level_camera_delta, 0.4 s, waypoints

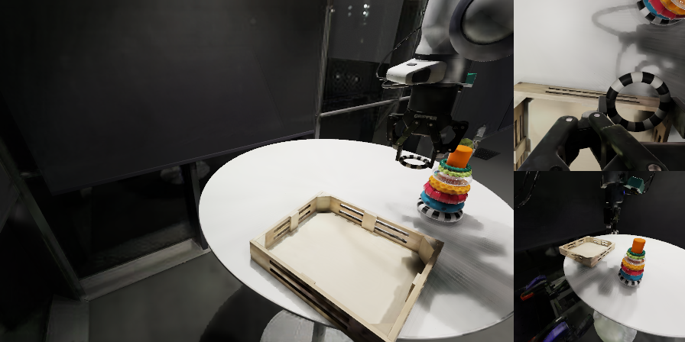R 343 253 499, 2 100 1, 77 -1 -63, 61. Camera 444, -2 47 88, 100 4 0

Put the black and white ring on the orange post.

R640467551499497503477
